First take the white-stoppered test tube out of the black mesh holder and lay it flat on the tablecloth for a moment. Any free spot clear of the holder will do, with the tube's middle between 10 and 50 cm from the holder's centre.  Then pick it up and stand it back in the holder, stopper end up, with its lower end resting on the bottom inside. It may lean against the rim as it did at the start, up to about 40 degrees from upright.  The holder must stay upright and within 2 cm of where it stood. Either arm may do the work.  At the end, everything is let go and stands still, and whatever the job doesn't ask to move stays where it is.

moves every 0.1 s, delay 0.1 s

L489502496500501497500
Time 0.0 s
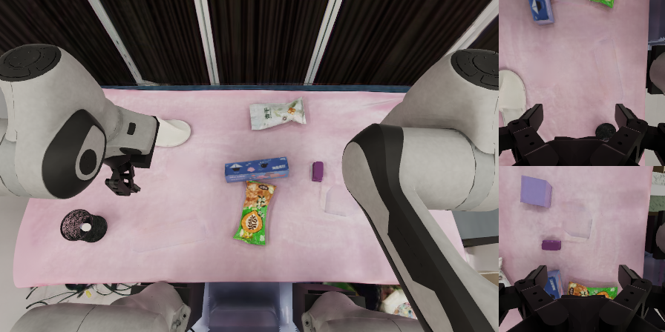C569 R562643297500600499496499400085e557556180 L438644300499600496493496400085e432557184

L479505492499501494500
L466508487499502491500
L457511482499503489500
L463511482499504491500
L463511480499504491500
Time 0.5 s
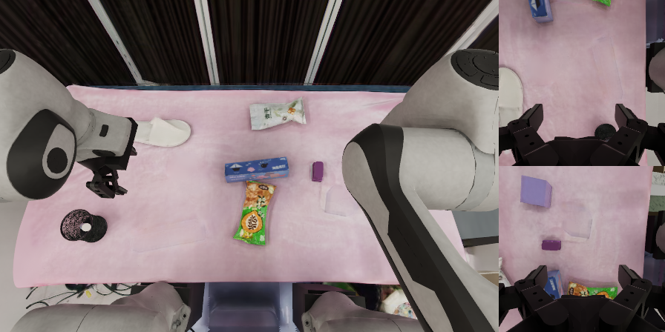C569 R562643297500600499496499400085e557556180 L429646298507600496493496400085e430557183

L463511479499505490500
L462512478498505490500
L459513477498505489495
L458514477498505489495
L459515478497505489500
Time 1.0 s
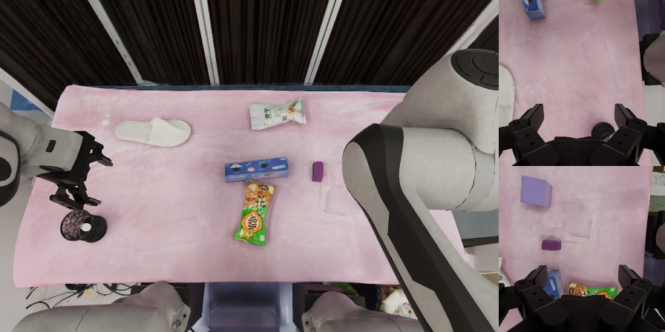C569 R562643297500600499496499400085e557556180 L414649292520598496490498401082e429558182

L458516478497505489500
L457516479496506489500
L457514481496506489500
L455515481496506489500
L454516481496506489500
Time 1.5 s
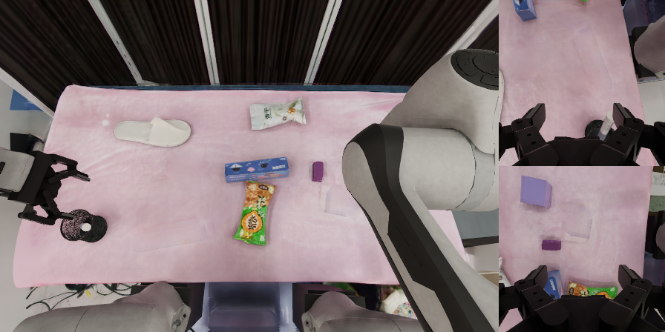C569 R562643297500600499496499400085e557556180 L400654285534594495486500401080e426557185

L456517481495506489500
L458519481495506489493
L463519483495505489493
L470518486496505490494
L477516490496504491500
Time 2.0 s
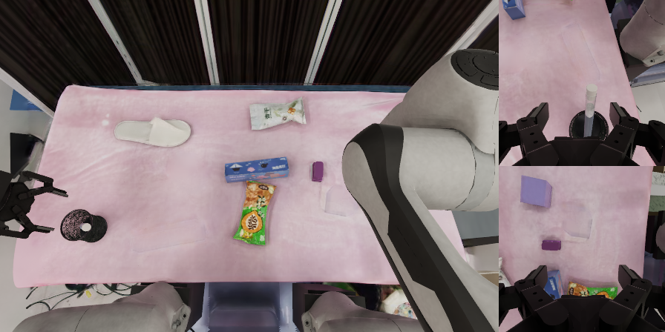C569 R562643297500600499496499400085e557556180 L384660278545589492482501402073e421553195

L486510495497504493500
L492510497497504494495
L496510498498504494495
L498511497498503494500
L498511496498503494500
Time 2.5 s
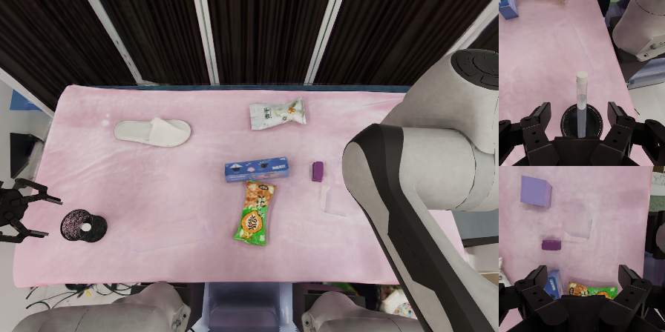C569 R562643297500600499496499400085e557556180 L379665276550586490480500402068e418551205

L498510496498502494500
L498509497499502494500
L498509497499502495500
L498508498499503495500
L499505499499502496500
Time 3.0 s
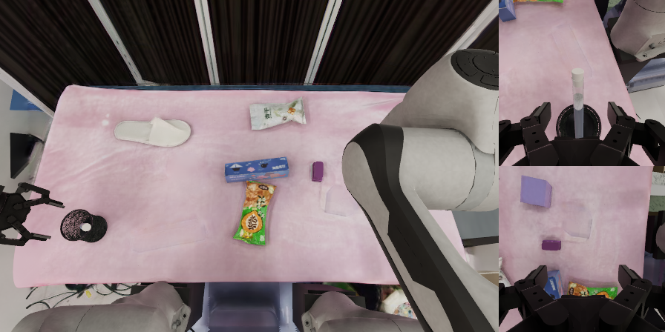C569 R562643297500600499496499400085e557556180 L378668274553584489479500402068e417551210

L500503500499502497500
L500501500499502497500
L501500500499502497500
L501500500500501497500
hold
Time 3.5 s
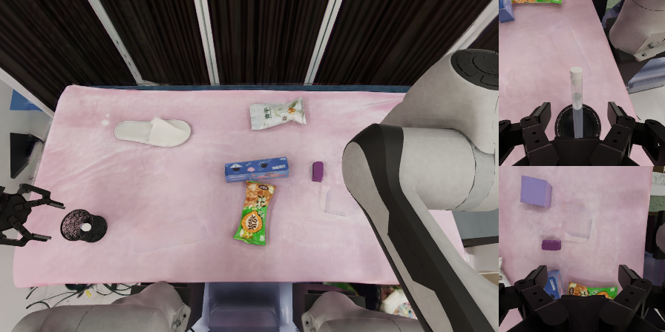C569 R562643297500600499496499400085e557556180 L378669274555583488478500402068e417550213

hold
hold
hold
hold
hold
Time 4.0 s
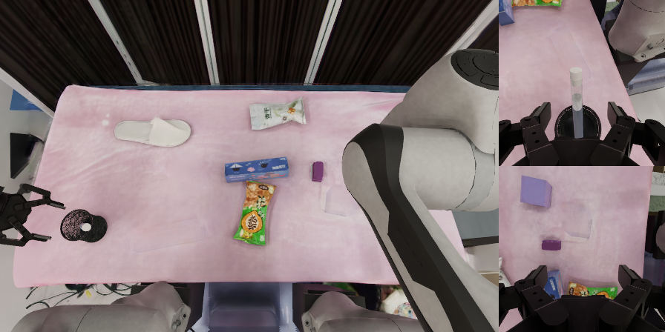C569 R562643297500600499496499400085e557556180 L378669274556582487478500403068e417550215

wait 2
L503510500500499500495
L505520501500498500495
L509529500500498500488
L511535499500498501492
L512535498500498502494
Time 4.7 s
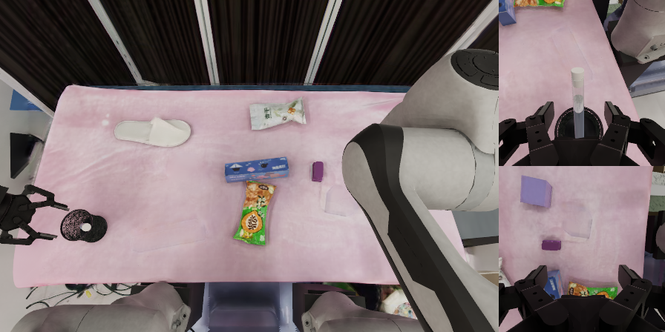C569 R562643297500600499496499400085e557556180 L380673274557581488479500402057e417550218

L511531498500498502495
L510525498500498502495
L508521498
L507518499
L505515499
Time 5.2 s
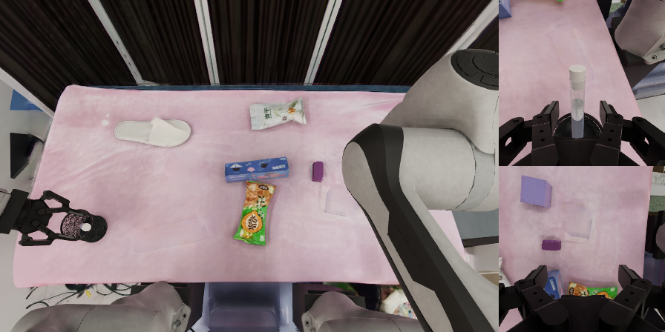C569 R562643297500600499496499400085e557556180 L383681273558581488481499402049e416550223

L505515500
L506515500
L506515499
L505513499
L504511499
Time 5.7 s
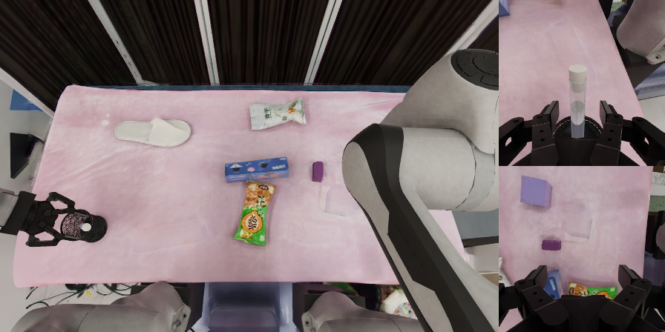C569 R562643297500600499496499400085e557556180 L385683273558581488481499402049e417551225

L502509500
L502508500
L501507500
L501507500502500502460
L502506500501500502460
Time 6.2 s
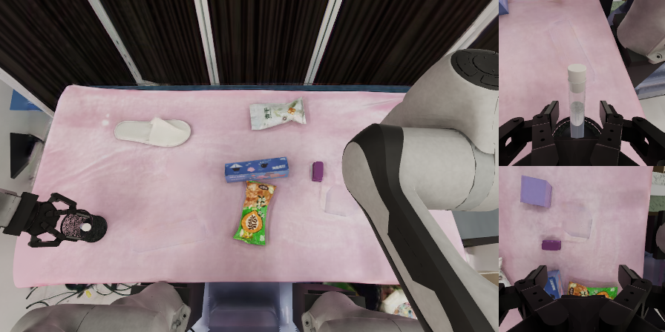C569 R562643297500600499496499400085e557556180 L385685273557581488481499402048e417551225

L502504500501500501460
L502501501501500500462
L501500501501500500471
L500499501500500500479
L500499501500500500481
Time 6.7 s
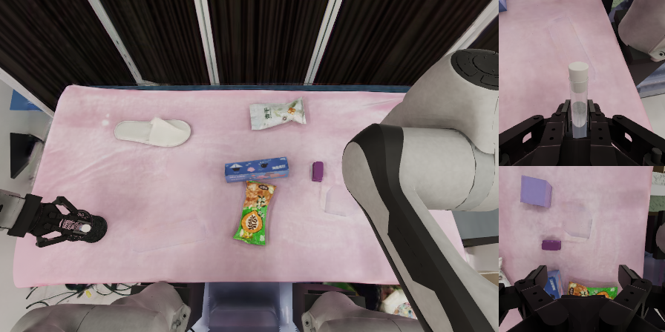C569 R562643297500600499496499400085e557556180 L386686273556582489481500402019e417551225

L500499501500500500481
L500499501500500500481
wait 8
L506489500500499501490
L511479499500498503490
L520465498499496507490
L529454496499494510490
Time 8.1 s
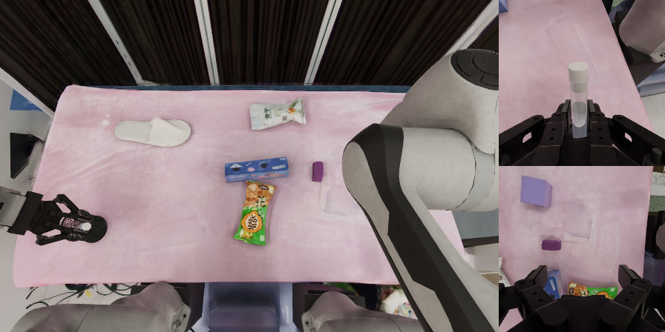C569 R562643297500600499496499400085e557556180 L387684274555583488481499402019e418551220

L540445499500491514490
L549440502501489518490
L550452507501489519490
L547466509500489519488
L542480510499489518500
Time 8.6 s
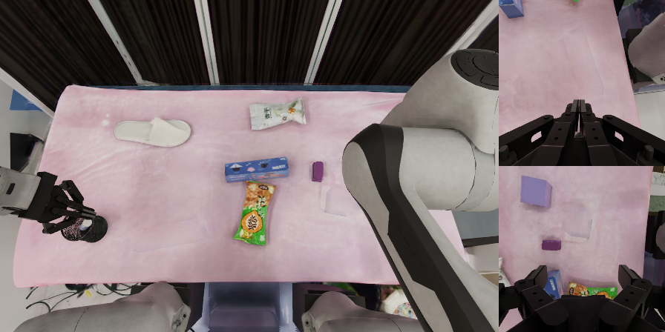C569 R562643297500600499496499400085e557556180 L401666280540591493490496401002e425555190

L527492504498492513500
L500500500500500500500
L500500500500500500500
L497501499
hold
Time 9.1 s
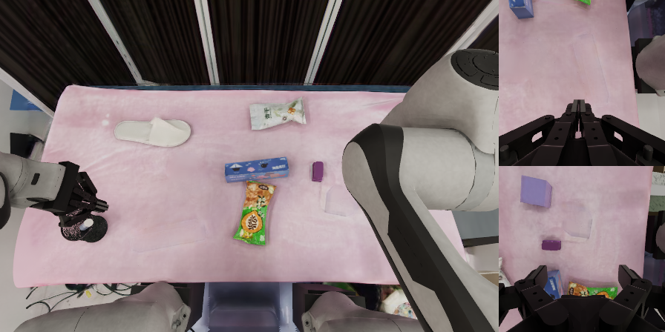C569 R562643297500600499496499400085e557556180 L410661282533594495495496400001e429559180

hold
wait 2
L487500498499500499514
L476500496499500496514
L462501494499500494535
L451503490499501492527
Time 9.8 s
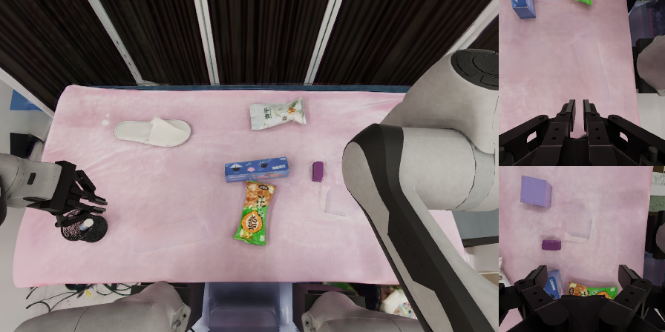C569 R562643297500600499496499400085e557556180 L408661283534594496496498400013e428558181

L456503489498502493523
L454505487497503492540
L453506486497503492537
L452506486497503491529
L453509487497503491523
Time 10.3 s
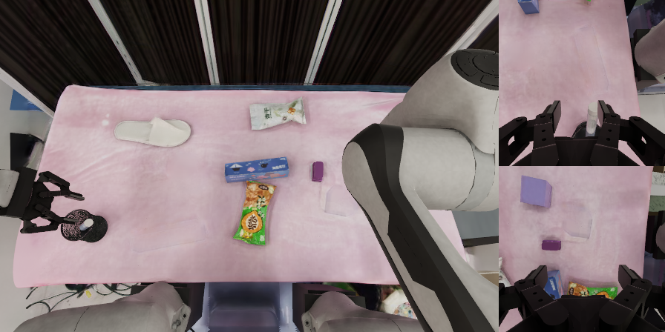C569 R562643297500600499496499400085e557556180 L393662280542591499496500400049e424556188

L459511489497503490515
L465512492497503491507
L471511494497503492500
L480508495497503494500
L487509496498503494500
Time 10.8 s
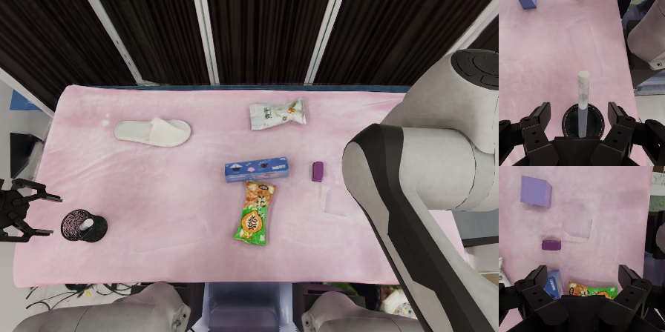C569 R562643297500600499496499400085e557556180 L379665277549587498496500400068e419552200

L493510496498502494500
L496511495499502494500
L497511494499502495500
L497511494499502495500
L496510495499501495500
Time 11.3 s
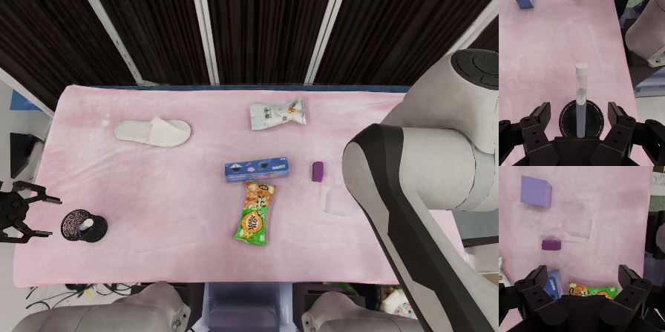C569 R562643297500600499496499400085e557556180 L377669277553585496494499400068e417551209

L496510496500501495500
L496509496500501496500
L496506496500501497500
L496504497
L497502498
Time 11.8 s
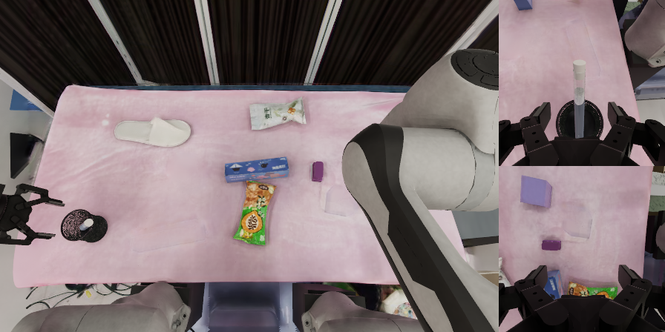C569 R562643297500600499496499400085e557556180 L377672276555583496494499400068e417551213

L497501498
L498501498
L498501498
L498501497
L499500498
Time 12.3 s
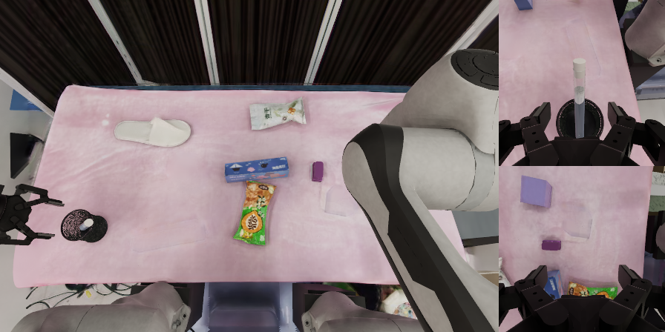C569 R562643297500600499496499400085e557556180 L376672276556583496494500400068e417550214

hold
hold
hold
hold
hold
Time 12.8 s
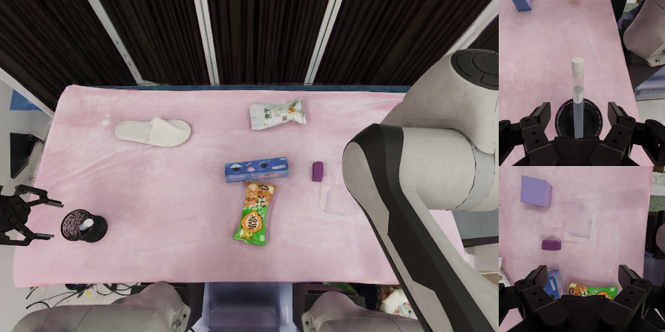C569 R562643297500600499496499400085e557556180 L376672275556582496493499400068e416550216

hold
L506508500500500500493
L512515500500499500493
L518523499500499500485
L519528499500499501490
L518529500500499501493
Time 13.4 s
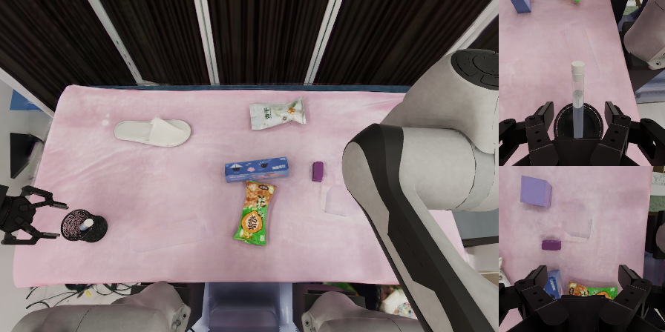C569 R562643297500600499496499400085e557556180 L379674275558581495494499400058e416550217

L512522500
L509519500501499502495
L507517501501499503495
L507517501502499502500
L508516501
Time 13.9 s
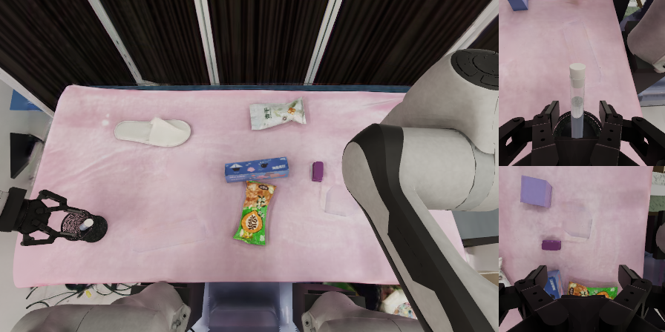C569 R562643297500600499496499400085e557556180 L383680275558581495494498400049e416550220

L507514500
L506514500
L506514500
L506514501
L505512500
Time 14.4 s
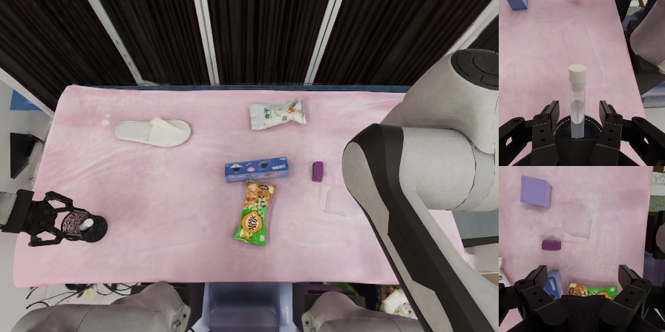C569 R562643297500600499496499400085e557556180 L385683275559581496495499400049e416550221

L503510500
L502509501
L501508501
L501507501501500503460
L501507501501500503460
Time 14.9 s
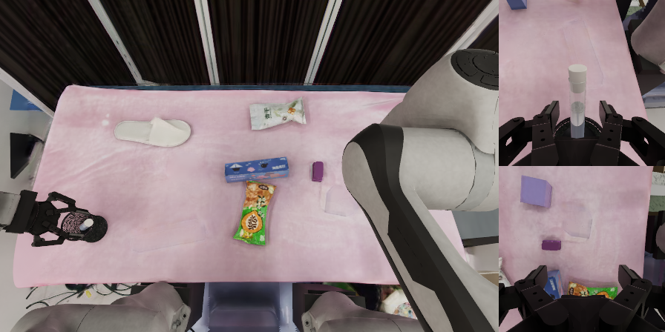C569 R562643297500600499496499400085e557556180 L386684275559581496495499400047e416550222

L502505500501500502460
L503503500500500501463
L502501500500500501472
L501500501500500500480
L501499501500500500481
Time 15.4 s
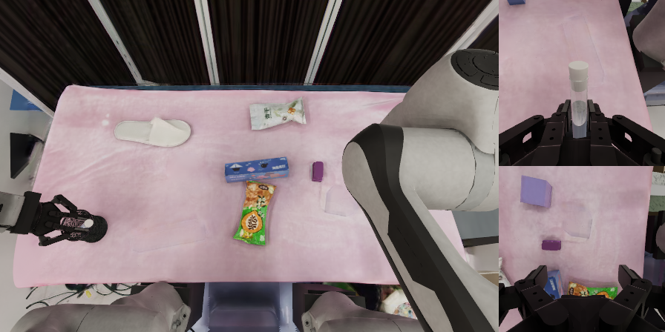C569 R562643297500600499496499400085e557556180 L386686275557582496495499400019e416550222

L501499501500500500481
L501499501500500500481
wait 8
L503489500500499501490
L507479500500498502490
L514465502499497506490
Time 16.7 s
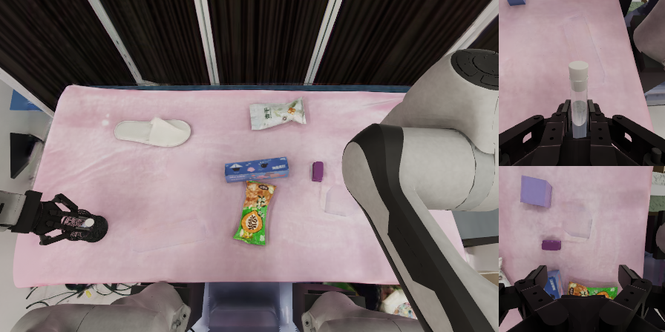C569 R562643297500600499496499400085e557556180 L387686275557582496495499400019e417551220

L520454504499495509490
L530445510499493512490
L538440515499491514490
L540449518499491515490
L539460518498492515490
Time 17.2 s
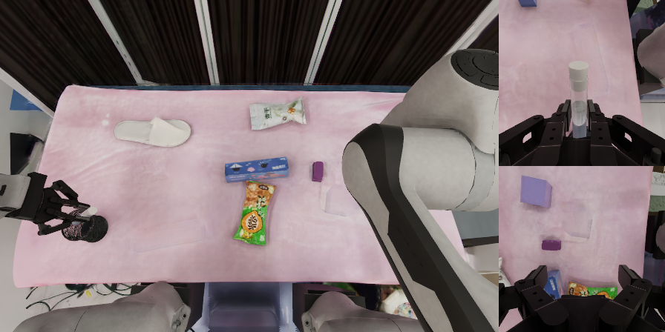C569 R562643297500600499496499400085e557556180 L395670281545589497502496400019e422552198

L537471517497493514490
L524485509497495510490
L521493513496495510490
L522498520496494511490
L527499528496493514490
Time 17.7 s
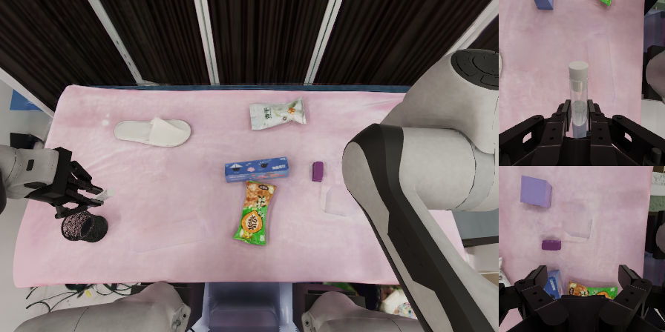C569 R562643297500600499496499400085e557556180 L407660288532595498511495401019e429556186

L522500523497495511490
L523505525496495511490
L522511527496494511490
L525515533495493513490
L519514526496495510490
